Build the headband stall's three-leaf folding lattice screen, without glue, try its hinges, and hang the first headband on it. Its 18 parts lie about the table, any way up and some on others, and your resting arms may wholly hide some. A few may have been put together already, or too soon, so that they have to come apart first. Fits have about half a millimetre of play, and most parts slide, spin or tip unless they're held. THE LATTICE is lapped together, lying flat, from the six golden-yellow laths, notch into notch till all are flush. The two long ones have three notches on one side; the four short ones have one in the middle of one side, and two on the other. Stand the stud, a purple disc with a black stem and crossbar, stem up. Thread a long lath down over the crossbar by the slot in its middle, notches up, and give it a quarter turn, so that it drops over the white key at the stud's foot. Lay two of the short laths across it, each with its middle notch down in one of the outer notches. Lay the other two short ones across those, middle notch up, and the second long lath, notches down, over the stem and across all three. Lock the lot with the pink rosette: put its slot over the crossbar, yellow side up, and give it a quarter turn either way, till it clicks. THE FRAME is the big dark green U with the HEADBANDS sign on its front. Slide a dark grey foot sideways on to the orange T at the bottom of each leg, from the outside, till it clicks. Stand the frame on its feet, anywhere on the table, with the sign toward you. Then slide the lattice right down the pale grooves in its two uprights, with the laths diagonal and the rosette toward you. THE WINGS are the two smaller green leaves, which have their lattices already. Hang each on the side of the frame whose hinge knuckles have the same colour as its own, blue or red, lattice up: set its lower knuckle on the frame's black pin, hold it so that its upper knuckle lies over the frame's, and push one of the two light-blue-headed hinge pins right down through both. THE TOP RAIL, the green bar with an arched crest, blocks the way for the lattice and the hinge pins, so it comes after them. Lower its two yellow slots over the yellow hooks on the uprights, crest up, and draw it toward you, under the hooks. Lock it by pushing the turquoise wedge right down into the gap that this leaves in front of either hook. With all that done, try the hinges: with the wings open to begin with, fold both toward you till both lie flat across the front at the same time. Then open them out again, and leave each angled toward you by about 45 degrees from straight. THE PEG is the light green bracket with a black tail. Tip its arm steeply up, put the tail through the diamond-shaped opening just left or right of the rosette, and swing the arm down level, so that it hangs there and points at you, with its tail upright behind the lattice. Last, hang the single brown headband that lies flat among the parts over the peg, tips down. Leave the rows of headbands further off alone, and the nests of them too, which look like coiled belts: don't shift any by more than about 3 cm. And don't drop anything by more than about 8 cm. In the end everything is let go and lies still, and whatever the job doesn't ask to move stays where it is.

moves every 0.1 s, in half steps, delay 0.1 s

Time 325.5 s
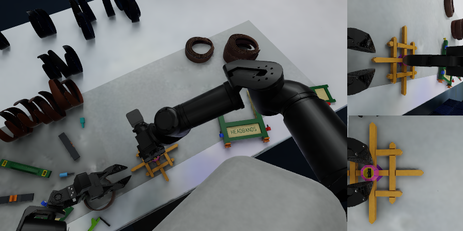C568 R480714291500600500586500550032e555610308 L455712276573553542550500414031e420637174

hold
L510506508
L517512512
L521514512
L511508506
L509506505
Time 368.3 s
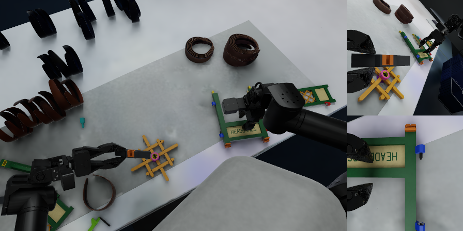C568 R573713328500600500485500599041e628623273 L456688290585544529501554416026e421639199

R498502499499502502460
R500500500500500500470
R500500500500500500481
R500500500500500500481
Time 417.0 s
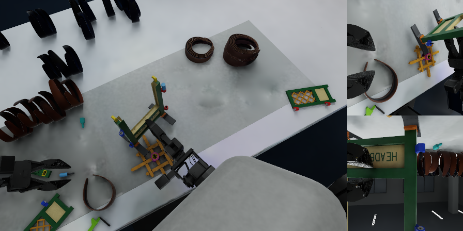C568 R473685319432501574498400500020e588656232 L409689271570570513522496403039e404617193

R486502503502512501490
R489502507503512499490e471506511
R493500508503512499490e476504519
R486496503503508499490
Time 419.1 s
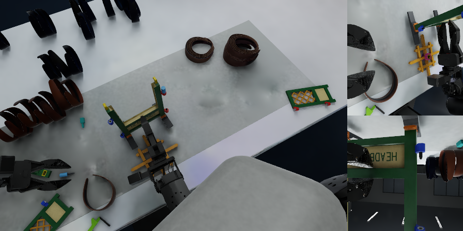C568 R469688324458502591497400500020e565657239 L409689271570570513522496403039e404617193

R500496500
hold
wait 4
R500504500499502502490
R498508499499504502490
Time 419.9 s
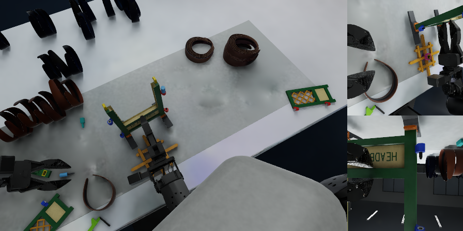C568 R469688324458501591497400499020e565657239 L409689271570570513522496403039e404617193

R496512499500504500490e485498531
R494510498
R494508498502502501490
R498512499
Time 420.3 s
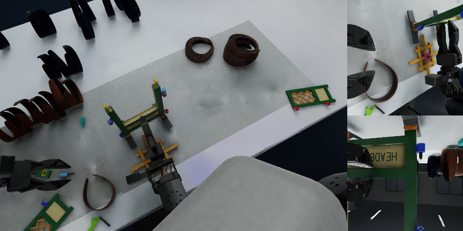C568 R469689324461500592498400499020e563657243 L409689271570570513522496403039e404617193

R494506498
R494504498499502502490
R499510497
R494506498500502500490
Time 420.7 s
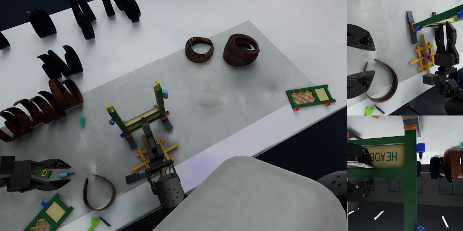C568 R469691324463501593498400500020e561656246 L409689271570570513522496403039e404617193

R496508499
R496508501500502500490
R496506499
R496506501502502501490
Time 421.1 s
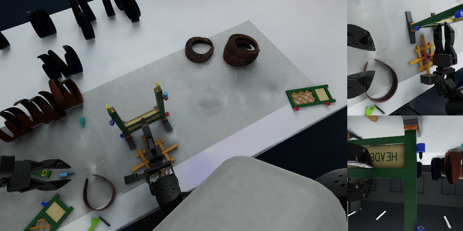C568 R469693324465501594499400500020e558655251 L409689271570570513522496403039e404617193

R496508499e481490534
R495504502
hold
R502504501
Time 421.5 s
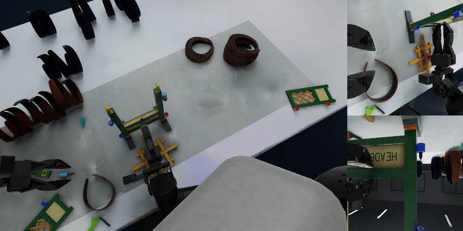C568 R468693323466499594500400499020e555654255 L409689271570570513522496403039e404617193

R502504501
R502504501
R502504501
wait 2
R500502500
R500500500
R500500500498502499514
R500500500498502499514
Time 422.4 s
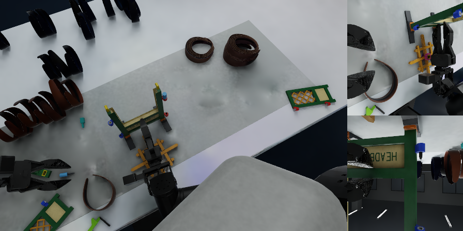C568 R468693324466500594499400499020e555654255 L409689271570570513522496403039e404617193

R498500499500500500511
R498500495499500502505
hold
R499504497
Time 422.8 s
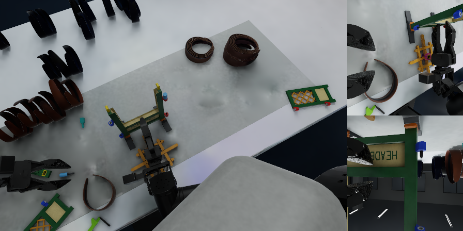C568 R468693324466499594499400499032e555654256 L409689271570570513522496403039e404617193

hold
R504498489
R508498477
R511502470
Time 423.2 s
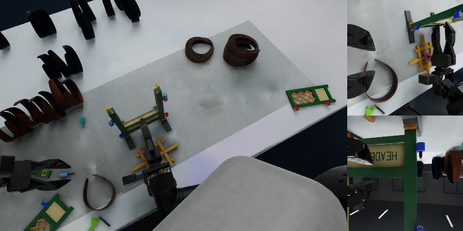C568 R468693322466500594500400499032e555654256 L409689271570570513522496403039e404617193

R510502478
R509504480
R511502476
R513502471 Le494488500
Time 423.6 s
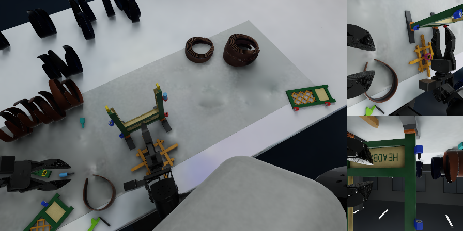C568 R470693318466500594500400500032e557655253 L409689271570570513522496403039e404617193

R510502478 Le494488500
R517500494492494504500e540508500 L498504495
R526496503485490507500e569506521 L499502497
R533496503482488508500 L502500501
